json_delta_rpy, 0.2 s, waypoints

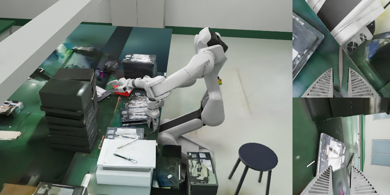R 685 -193 110, 88 -28 -38, 36 -12 93, 42. L 299 164 39, -1 1 -100, -80 60 1, 35. Camera 131 1625 1294, 12 -82 -56, -99 -14 0

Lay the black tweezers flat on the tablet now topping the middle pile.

{"right": {"position": {"x": -0.1, "y": 0.2, "z": 0.1}, "grip": 0.36}, "left": {"position": {"x": -1.1, "y": -0.2, "z": -6.0}, "rotation": {"roll": 0.0, "pitch": 0.0, "yaw": -0.1}, "grip": 0.25}}
